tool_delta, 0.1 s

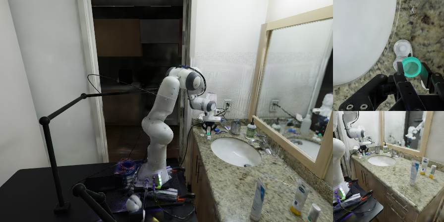R 354 647 1310, 2 100 2, -98 1 21, 30. Camera 704, 0 33 95, 100 0 0

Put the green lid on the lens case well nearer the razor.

R487492505499502501470
